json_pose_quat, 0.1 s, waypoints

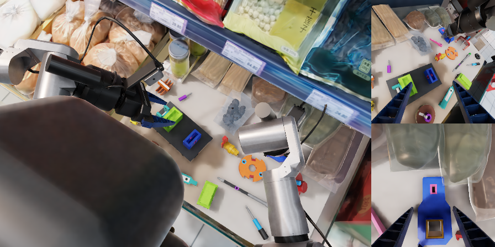R 461 -239 27, 36 -24 -90, -9 -97 23, 70. L 315 79 185, 40 -65 -65, -57 -73 38, 72. Camera 112 -112 886, 28 18 -94, 54 -84 0
{"right": {"position": [0.461, -0.239, 0.027], "rotation": [0.121, 0.975, -0.022, 0.187], "gripper": 0.070}, "left": {"position": [0.315, 0.079, 0.185], "rotation": [0.292, 0.879, -0.222, 0.303], "gripper": 0.072}}

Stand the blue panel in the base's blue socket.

{"right": {"position": [0.464, -0.239, 0.023], "rotation": [0.121, 0.975, -0.019, 0.184], "gripper": 0.014}, "left": {"position": [0.315, 0.078, 0.185], "rotation": [0.292, 0.881, -0.221, 0.301], "gripper": 0.070}}
